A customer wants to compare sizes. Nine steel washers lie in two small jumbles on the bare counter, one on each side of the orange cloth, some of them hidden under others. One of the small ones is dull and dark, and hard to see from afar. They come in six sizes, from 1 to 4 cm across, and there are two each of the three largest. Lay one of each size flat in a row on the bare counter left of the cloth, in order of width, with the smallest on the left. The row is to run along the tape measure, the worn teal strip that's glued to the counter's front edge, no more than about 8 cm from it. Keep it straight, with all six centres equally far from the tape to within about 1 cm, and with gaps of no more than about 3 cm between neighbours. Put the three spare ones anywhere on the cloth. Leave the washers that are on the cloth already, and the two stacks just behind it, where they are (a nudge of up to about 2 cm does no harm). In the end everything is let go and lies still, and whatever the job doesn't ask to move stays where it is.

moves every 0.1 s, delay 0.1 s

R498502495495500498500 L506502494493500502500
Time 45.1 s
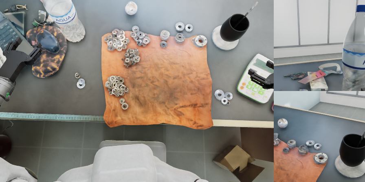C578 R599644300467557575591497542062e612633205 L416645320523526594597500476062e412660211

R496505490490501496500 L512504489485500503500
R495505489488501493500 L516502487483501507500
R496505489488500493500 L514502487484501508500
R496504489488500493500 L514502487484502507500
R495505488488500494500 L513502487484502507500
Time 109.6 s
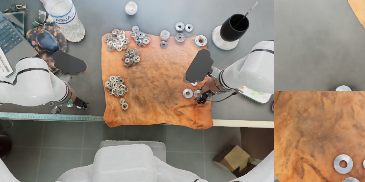C578 R558671283498600501551501586036e603602255 L451679275500600500591500460029e401601260

R464497495501495501500 L501501500500501500506
R464498495500495501500
R463498495500495501500
R463499495500496502500 L497489501
R463499495501496502500 L494477501
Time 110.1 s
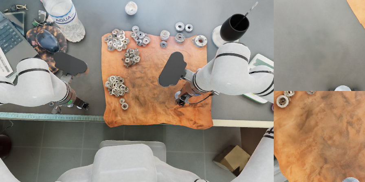C578 R540669281496600501545501589036e591601265 L451679275500600500591500459036e401601259

R463500496501496501500 L483478503
R462500496501495501500 L473486504e484496482
R462500495500496502500 L466490503e481499479
R463500495500496502500 L466491502
R464500495500496501500 L466491502
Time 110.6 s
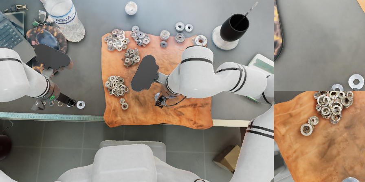C578 R520669280494600501540501592036e575601273 L439670277500600500590500457036e394597252

R463500495501496501500 L466491503
R462501495501496501500 L466491503
R463501495500496501500 L466490502
R463500494500496502500 L466490502
R463500494500496502500 L467490502
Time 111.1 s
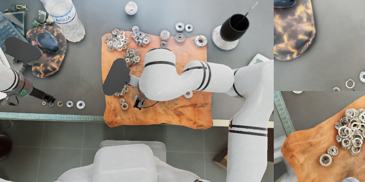C578 R502669278492600502534501594036e559600276 L423666279500600500590500457036e388594242

R463501494500496501500 L467491502
R464501495501496501500 L467491502
R464501494501496501500 L466490503
R464501494500496501500 L467490503
R465502494500496501500 L467490503
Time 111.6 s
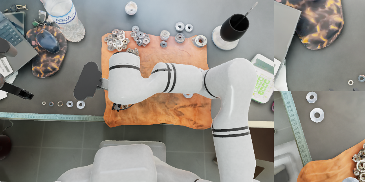C578 R486669277491600502529501596036e545599275 L408661281500600500591500457036e385591236

R467503495500496501500 L467490503
R468506495500497501500 L469490503
R470509495501498501500 L473491502
R476508495 L480494501
R482509496 L490497501
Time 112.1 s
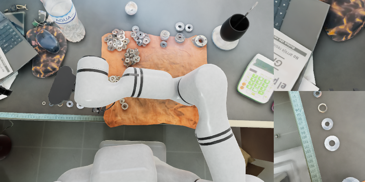C578 R469672275489599502525500597036e531599271 L393657283500600500591500459036e385589234

R485509497500498500500 L498499501
R487509497 Le502492498
R489507498e491508495 Le502491498
R494505499 L500497502
R498506498 L500498501
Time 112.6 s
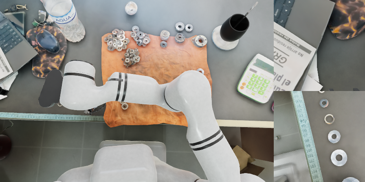C578 R464675275489599502523500597037e525601269 L392656283500600500591500459036e385587233

R499507499
R499508499
R499508499
R499506499
R499505499
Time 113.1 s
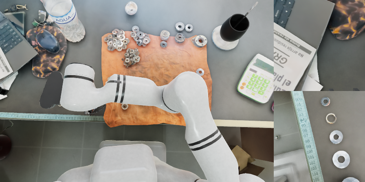C578 R464678275489599502523500597037e525603269 L392656283500600500591500459035e385587233

R499504499
R500503499500500501514
R500502500500500501506
hold
hold
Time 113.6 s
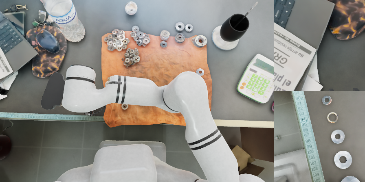C578 R463679274489599502523501597044e525604269 L392656283500600500591500459035e385587233

hold
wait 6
R500485500
R501471500
R504465500500500502500
R510467501501500503500
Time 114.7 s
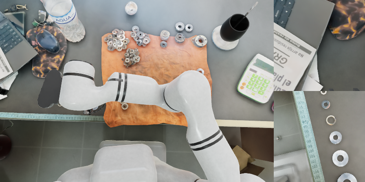C578 R464672275488599502523501597043e526600269 L392656283500600500591500459035e385587233

R513468502501501504500
R514468502501501504500
R515467502501501504500
R515467502501501505500
R509481502501501503500
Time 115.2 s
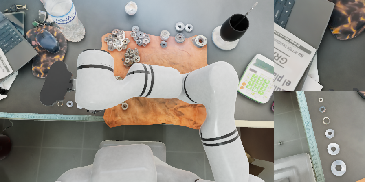C578 R470656275481598504523500597043e534594272 L392656283500600500591500459035e385587233

R504494501
hold
hold
hold
hold
